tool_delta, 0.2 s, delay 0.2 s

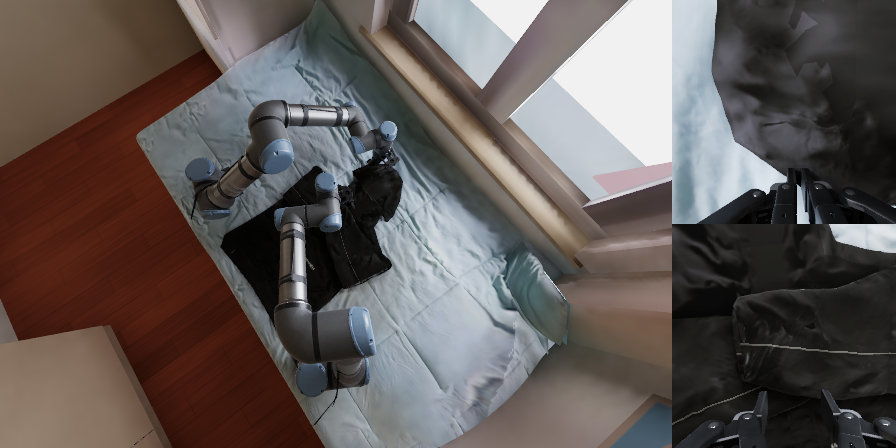R -21 1154 283, 4 99 -15, 38 -15 -91, 49. L 208 1269 589, 0 100 0, -84 0 -54, 8. Camera 1318, 0 98 21, 100 0 0

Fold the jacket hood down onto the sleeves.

R400578511499501463501 L500556405500500500492
